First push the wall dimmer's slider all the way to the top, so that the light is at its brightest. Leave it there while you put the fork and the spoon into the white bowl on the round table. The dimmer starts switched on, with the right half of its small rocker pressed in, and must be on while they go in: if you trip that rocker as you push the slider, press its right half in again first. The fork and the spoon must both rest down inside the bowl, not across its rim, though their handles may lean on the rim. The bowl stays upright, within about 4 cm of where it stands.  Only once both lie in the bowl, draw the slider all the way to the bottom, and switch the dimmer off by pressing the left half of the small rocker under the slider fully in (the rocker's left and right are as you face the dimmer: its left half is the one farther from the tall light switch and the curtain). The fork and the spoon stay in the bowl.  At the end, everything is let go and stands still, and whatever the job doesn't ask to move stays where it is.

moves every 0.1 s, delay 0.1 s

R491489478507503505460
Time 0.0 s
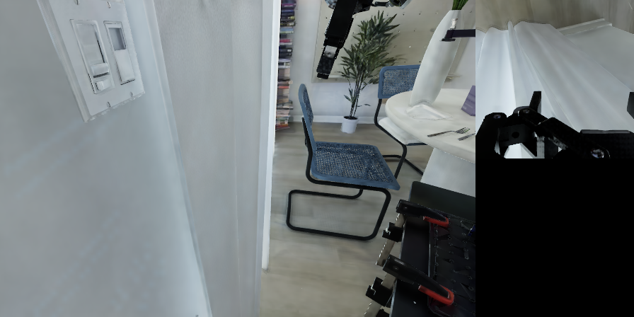C531 R540524354474594480468472410085e655437298

R481477455515505509460
R475468437521507514460
R477463427524509516460
R481461427523510517460
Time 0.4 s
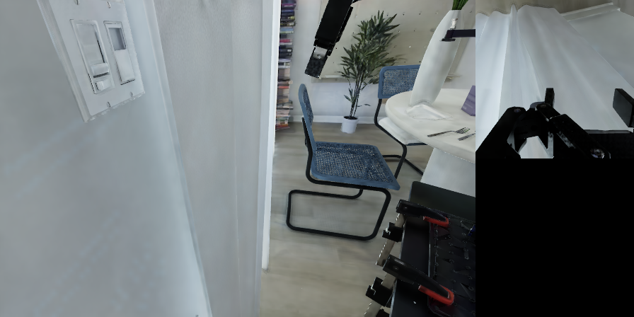C531 R530517339465593495466483408052e661440292

R482462431521510517460
R478462435520511519460
R473463437520512520469
R468463439520513521479
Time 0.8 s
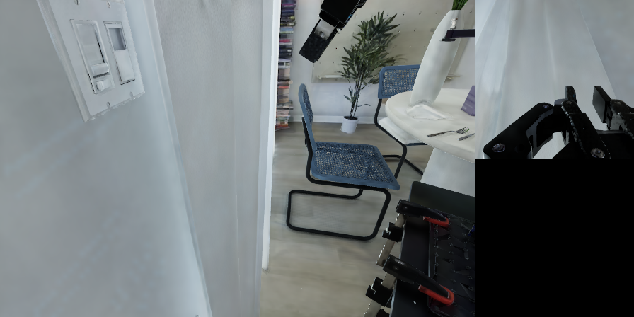C531 R522506315449584517460494409012e670448279

R465463442519515521488
R459464450518516522500
R453463455518517522500
R443474475514515518500
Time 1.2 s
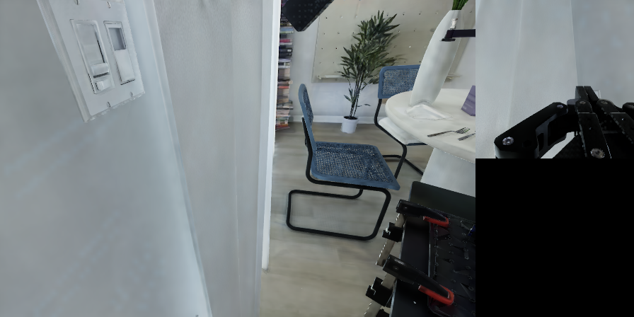C531 R511497294435567537449498414000e669455264

R436485492511512514500
R431497513507508508500
R430506527504505504500
R447505522
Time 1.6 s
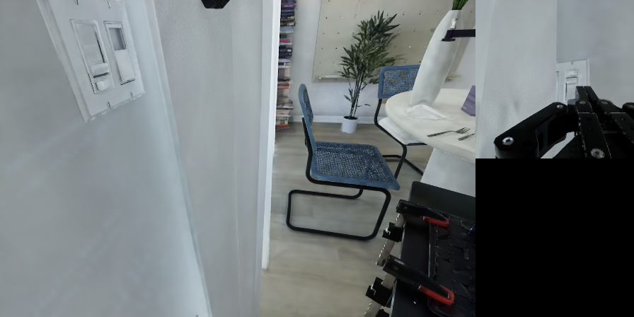C531 R494495294433555550441501419000e656459250

R464502512
R480498501
R489496494
R493495493
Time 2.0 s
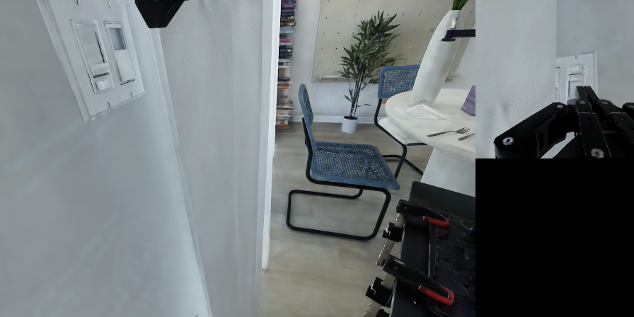C531 R487497298433556550440500420000e645456249

R494496495
R495497497
R497499500
R498500503
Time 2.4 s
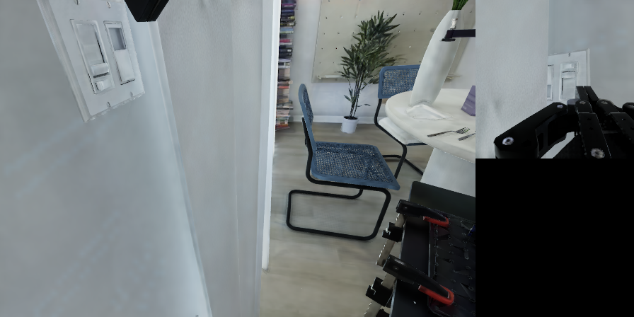C531 R486496296433555550441500419000e645456250

R498500503
R498500503
hold
hold
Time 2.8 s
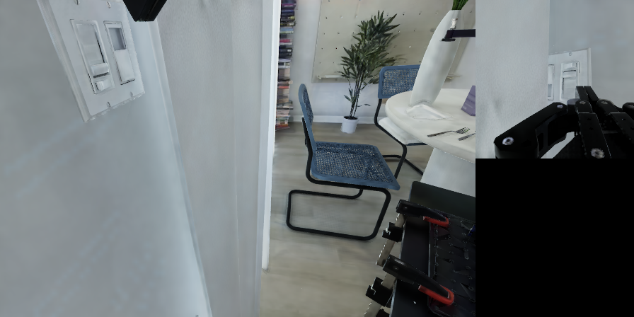C531 R485496297433555550440500420000e644456250

hold
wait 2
R494508508
R486517517
R480525525
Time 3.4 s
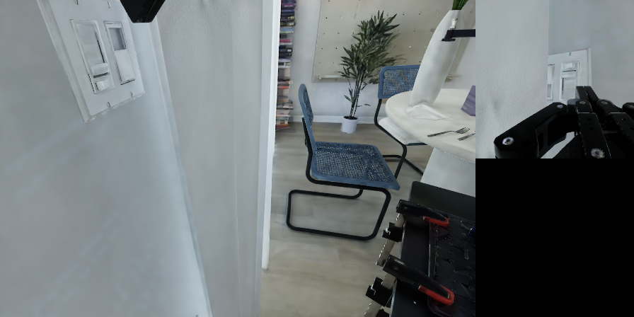C531 R484497298433555550440500420000e641455250

R477528529
R483522523
R485518518
R487515513
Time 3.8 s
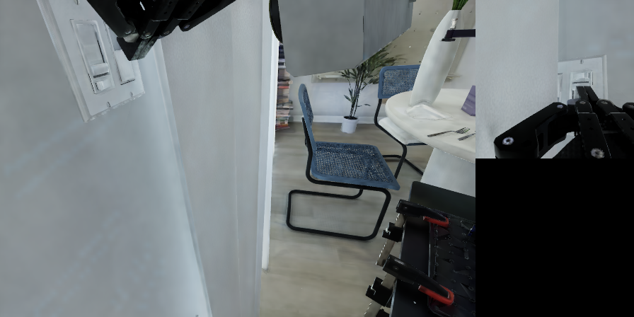C531 R478505306433555551440501420000e632454250

R488513510
R489512510
R491508507
R491505505
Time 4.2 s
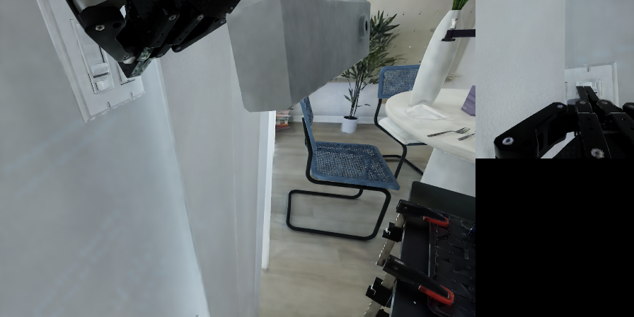C531 R475509310433555550440501420000e627454251

R491503503
R492502503
R491501503
R491500503
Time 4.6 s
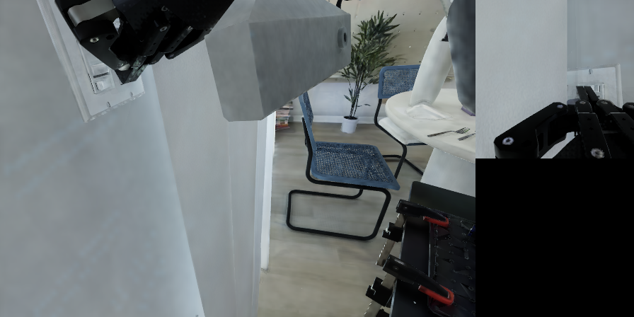C531 R473510311433555550440501420000e624453252

R491500502
R492500502
R494500501
R496500500
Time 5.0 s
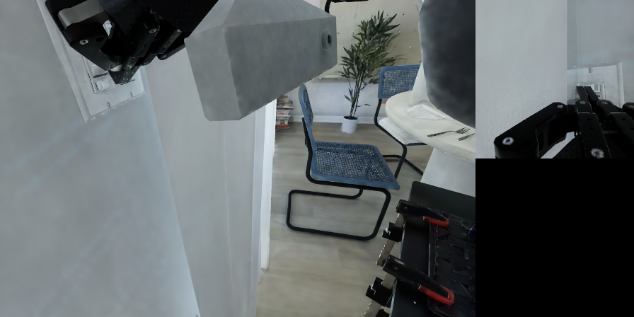C531 R471510312433555550440500420000e622453252

R498500499
hold
hold
hold
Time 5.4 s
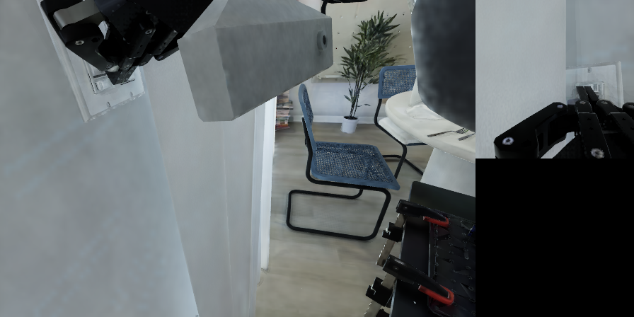C531 R471510311433555550440500420000e622453252

hold
R500495501
R499491502
R499485502
R500479502
R501476502
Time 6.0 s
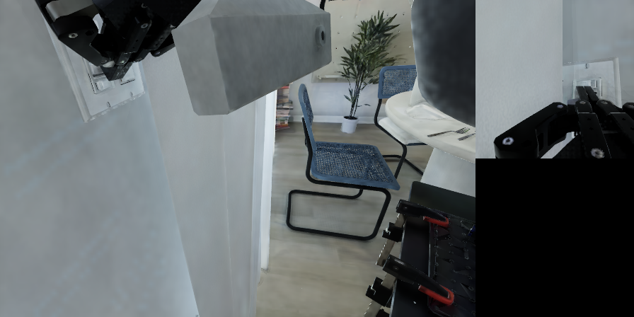C531 R470508311432554550441499420000e622453253

R501473502
R502475502
R502478502
R505480501
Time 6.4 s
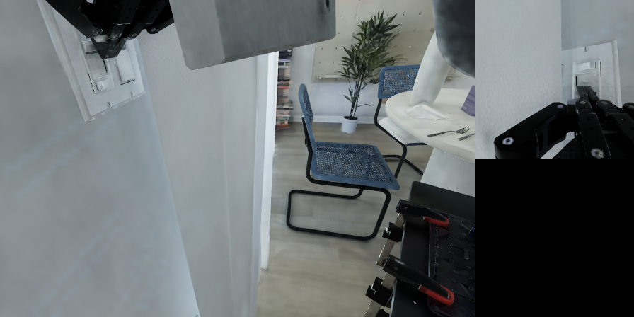C531 R470502311432553550440498420000e623452253

R507482501
R507487501
R508494500500500496500
R508499500500500496500
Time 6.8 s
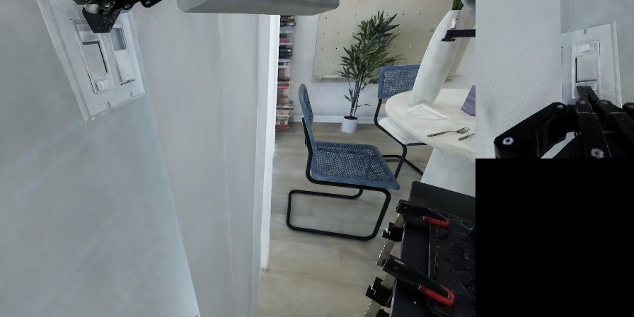C531 R470498312431552550441498420000e625452254

R507501500500500496500
R507501500501500496500
R507501500501500496500
R506500500500500497500
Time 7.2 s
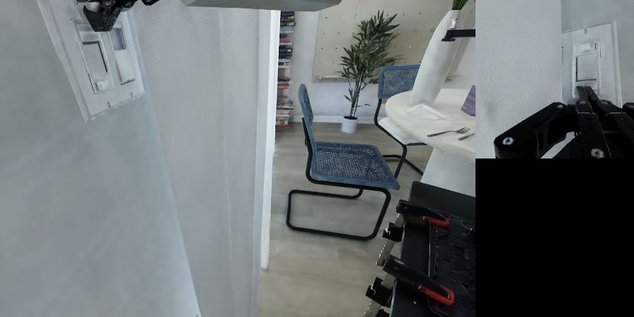C531 R470498312431553550441499420000e625451254

R505500500
R503500500
hold
hold
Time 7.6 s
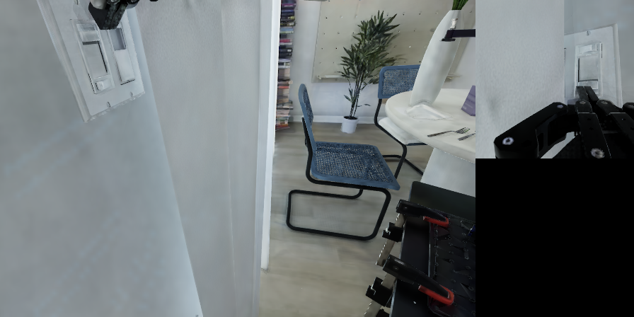C531 R472497311433555550441500419000e626451255

hold
hold
R515496488
R530491475
R549486462
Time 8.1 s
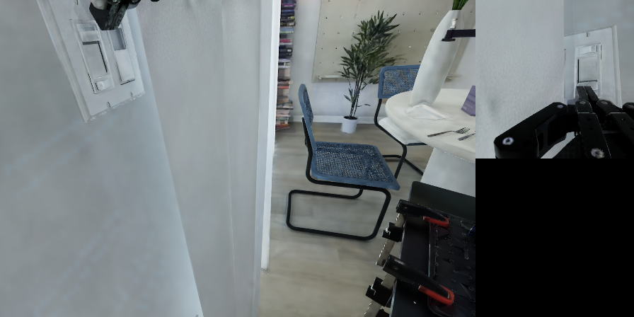C531 R473497309433556549441500419000e631451255

R564482454
R577481457503502502500
R585480464503502503500
R586489498502511502514
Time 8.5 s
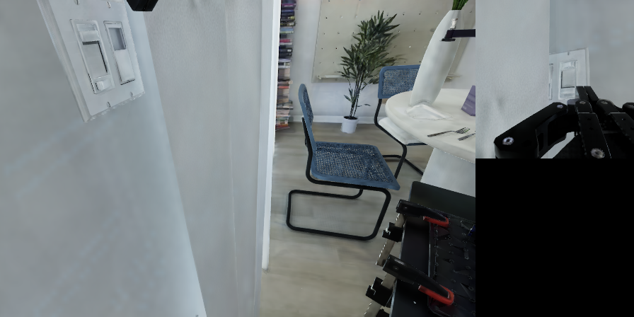C531 R491493293433558546443500418000e650455253

R584498530499519501505
R573508563497525500507
R562515581496527500500
R555520588495527499508
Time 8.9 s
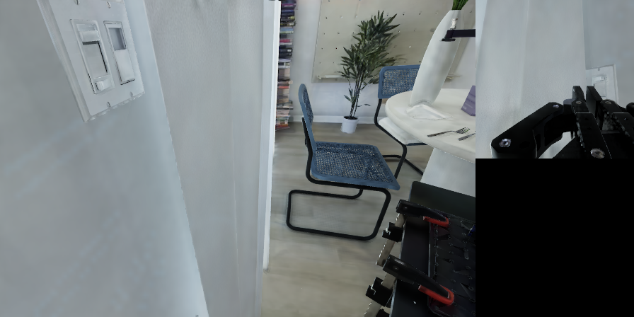C531 R511494300443562554432500427008e666463251

R552522588494526499500
R552522586494526499507
R554521584495526499500
R556520582495526499508
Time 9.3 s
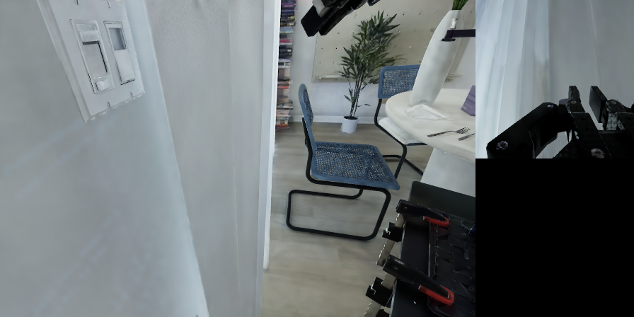C531 R529503329463569562414500449019e665466248

R559520580496526499505
R561519579495527500505
R564519577495528500500
R566519576495530501500
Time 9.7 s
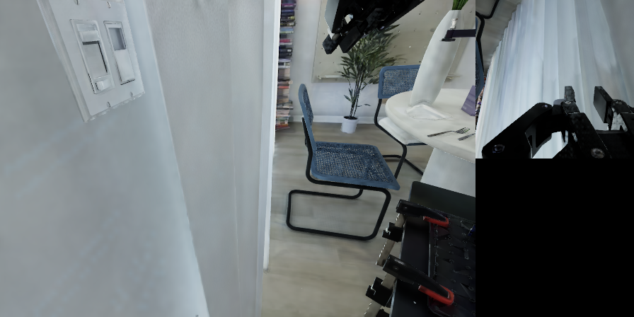C531 R546511352480575563404498472024e658466245

R567519575495531501500
R568519573495531502500
R569521571494531502500
R569522570493530502500
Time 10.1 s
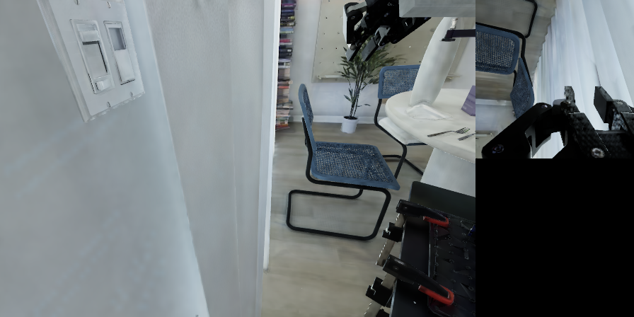C531 R566517373498580560400497501024e645463243

R568522569493530502500
R568523568493529502500
R568523568494528502500
R568522568494527502500
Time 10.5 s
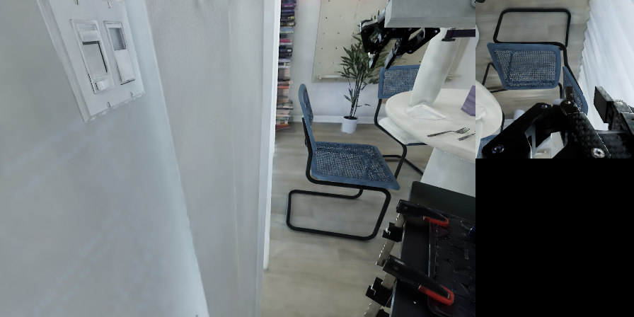C531 R589525391514585551405498530024e628455250

R568521567494527502500
R569521566494526504500
R570522565495525505500
R572523563496523506500
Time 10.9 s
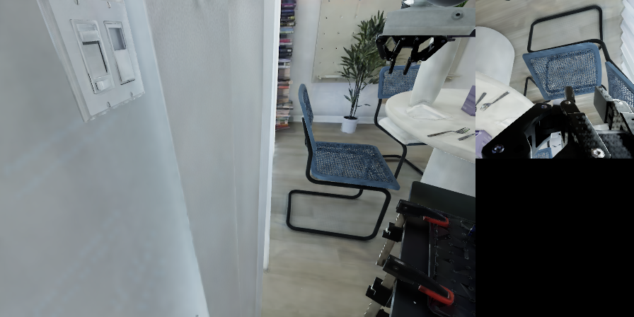C531 R612532407525589539416500554024e616445268

R573524562497522507500
R575524560497521507500
R576524559497520507500
R577524558498520507500
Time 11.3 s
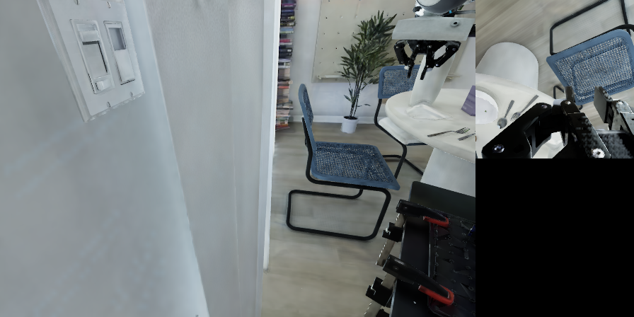C531 R636539420528592527429500571024e615437291

R578525558498520508500
R578526557498520508500
R580527557499520508500
R580529555498520507500
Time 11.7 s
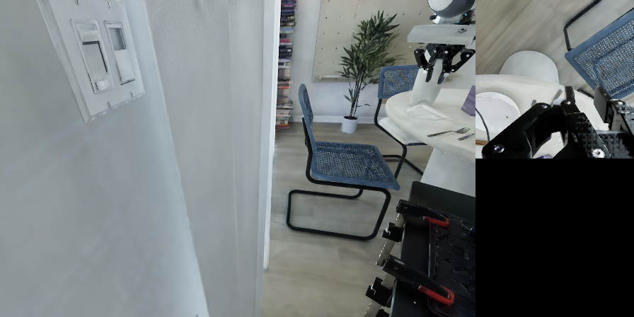C531 R661545433526595519445499583024e627435314

R581530553497521507500
R581532551496522507500
R581532551496523507500
R581534550496521506500
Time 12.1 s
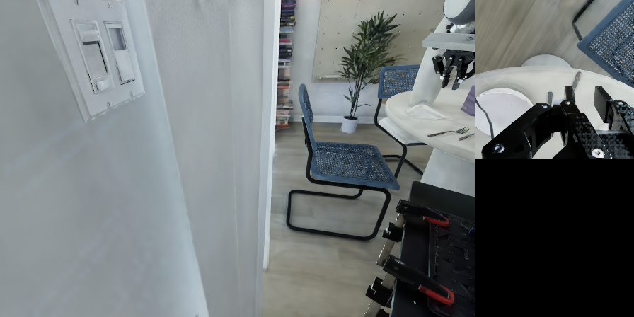C531 R683553443522597511460499592024e642439331

R580536549497519505500
R578539547498515503500
R576541546499512501500
R573545543500510500500
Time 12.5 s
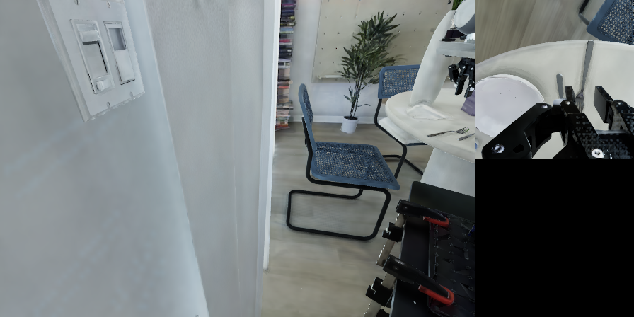C531 R710565454518598504478500597024e659453349

R572547541500509499500
R550534532500506499500
R529520524500503498500
R511506518
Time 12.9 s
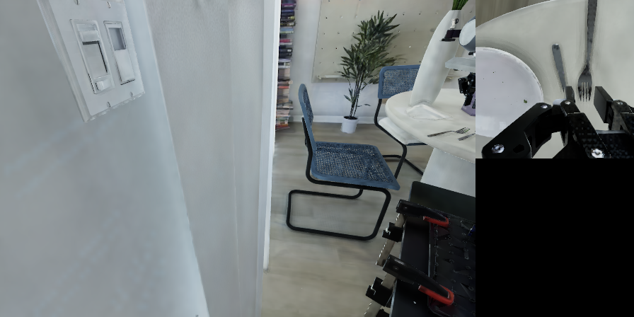C531 R727578461517598503485500599024e668465359

R502496512
R500492508
R501493505
R502496503
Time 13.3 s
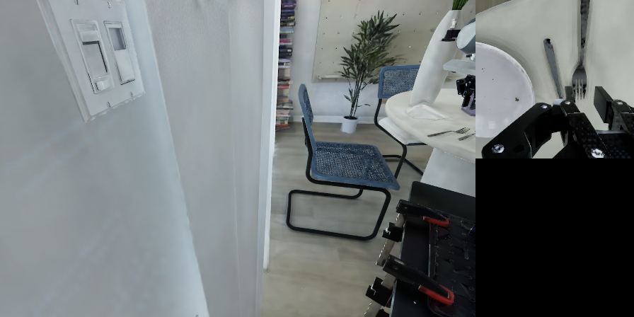C531 R727577464518598503484500599024e669469361

hold
hold
R500502499
R499502500
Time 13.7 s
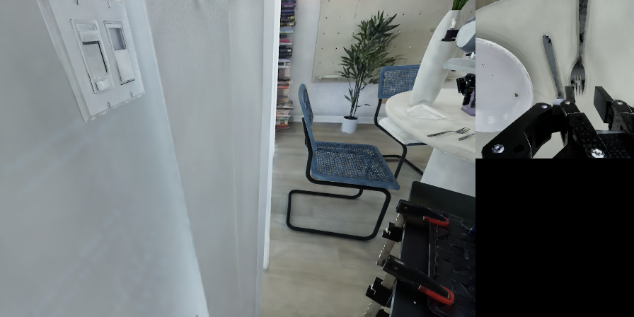C531 R728576464519598502485500599024e669469361

R499502500
R499502500
hold
hold
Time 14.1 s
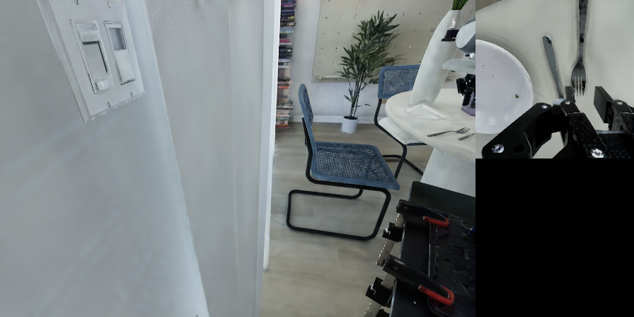C531 R728577464519598502485501599024e669469361

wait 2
R490511502500499500500
R480522504500498500500
R481521504
R483529505
R488533505502498500500
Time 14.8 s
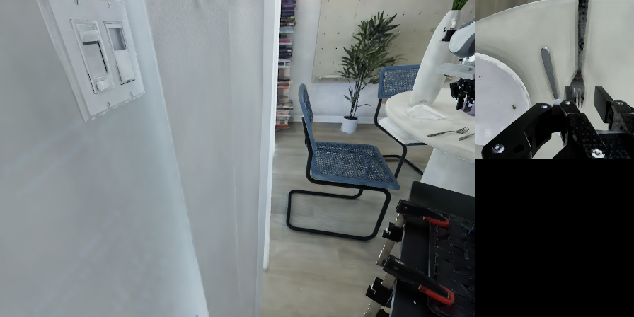C531 R722583465519598501484502599024e668471363

R496539504502498500500
R501542503
R504531502
R506527504
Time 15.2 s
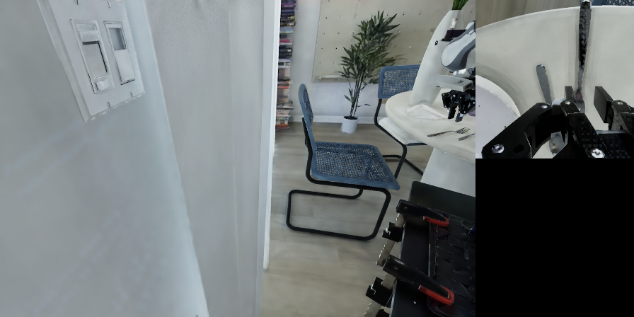C531 R721594465518598500483503598024e669475366

R507522506503500499500
R507519508503500499500
R506516508503500499500
R505515508503500499500
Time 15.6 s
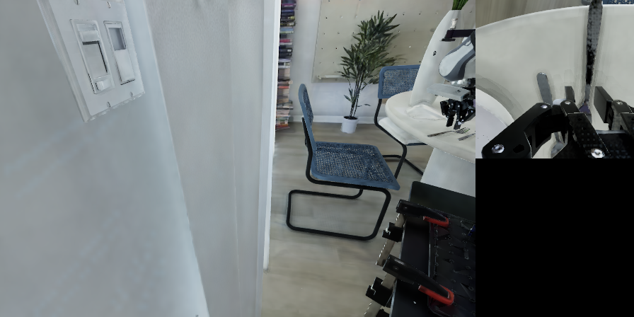C531 R722600464518598500483503599024e670479368

R505513508
R505512508
R505510508
R504509508
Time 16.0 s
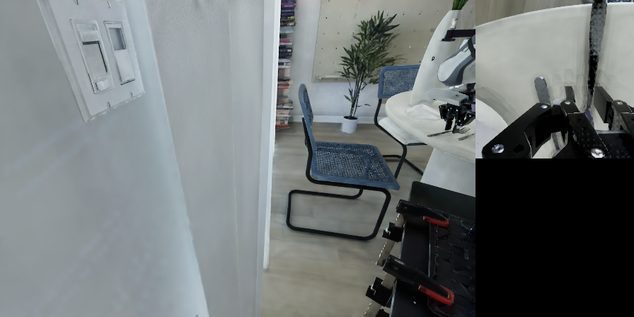C531 R723604465518598501483503599024e670481369

R504509507
R503512506
R503512505
R502511505
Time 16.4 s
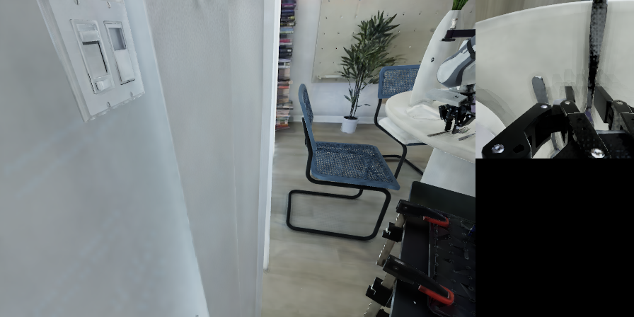C531 R723604465519598501483502599024e670482369

R502511505
R502511504
R502511504
R502511504
R501511503
R500511502
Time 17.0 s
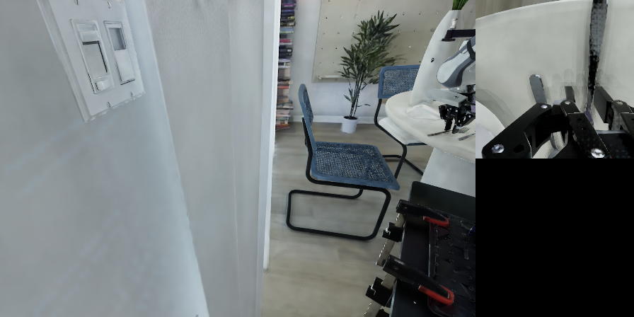C531 R724604466519598502483502599024e670482369

R500511502
R500511501
R499511501
R499511501
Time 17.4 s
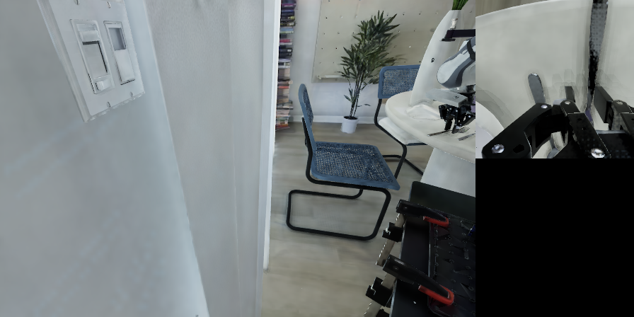C531 R724604466520598502483501599024e670482369

R499511501
R499511501
R499511501
R499506501501500501491
R500502501501500501491
R500502500500500501479
R499503498500500501485
R499503497500500501488
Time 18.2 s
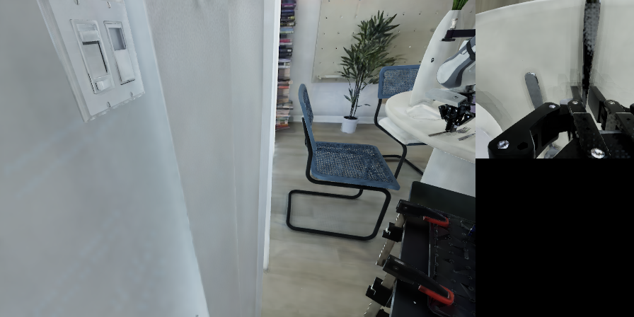C531 R724604467520598503483500599002e670483369

R499503497
R499503497
R499503497
R499503497
R499503497
R499503497
R499503497
R499503497
R496485496
R492467496
R490450492
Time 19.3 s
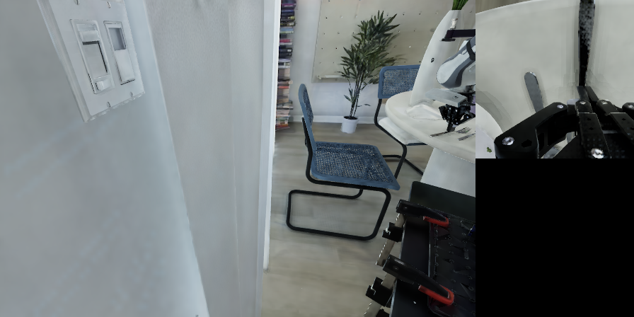C531 R724604467520598504483500599000e670481369

R488433489
R494428471498498505500
R500430453496497509500
R506443442495496511500
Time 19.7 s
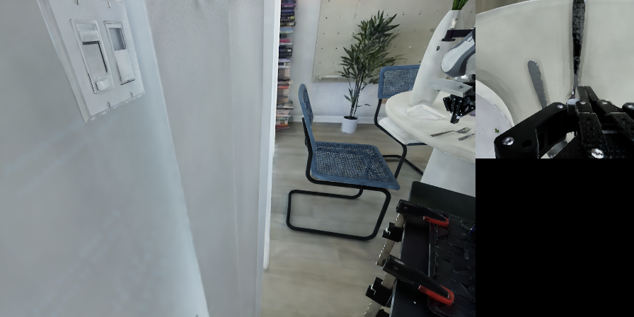C531 R724593466518598504483499599000e669476366

R508455438496496512500
R505465442496496512500
R502474446497496512500
R500479449497495511500
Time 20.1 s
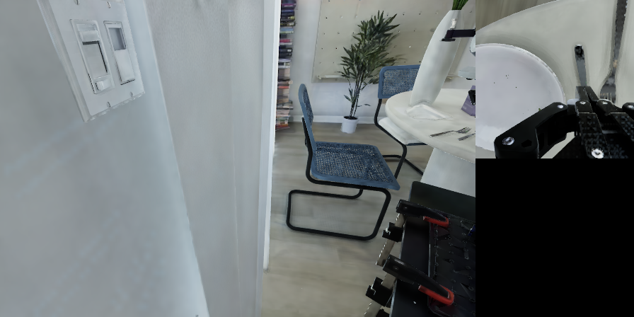C531 R732583449507600501482501598000e672466356

R500482452498495511500
R500486452498495511500
R501489452498495511500
R502491454498496511500
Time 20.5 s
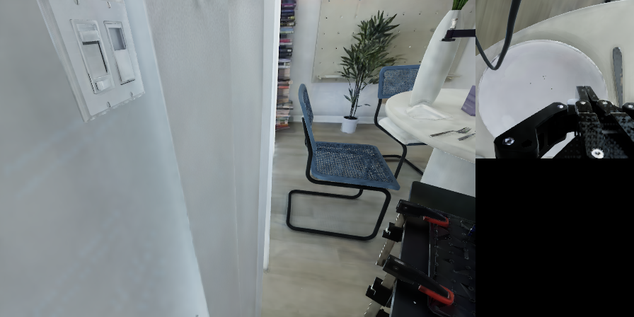C531 R736585435497600498479501598000e675463351

R500496461498496510500
R497498470499496508500
R495500478499496507500
R493499485500497506500
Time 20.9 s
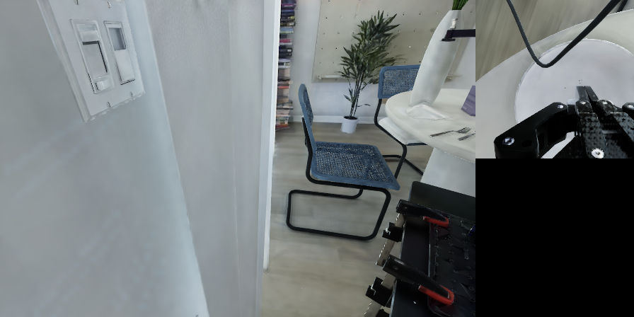C531 R739589423490599496477501597000e678463348

R493500493500497505500
R493499497501498503500
R493498500501498502500
R494497502
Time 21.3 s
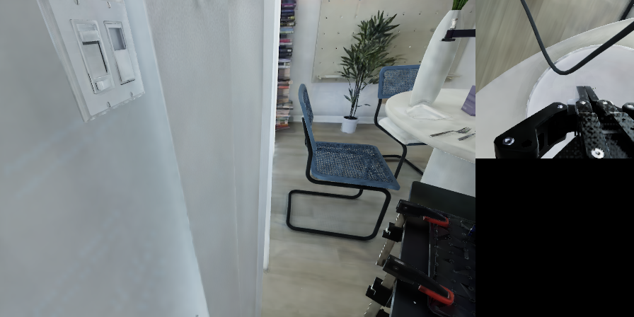C531 R738593420487599495476502597000e680464347

R496496503
R497497504
R498497504
R499495505
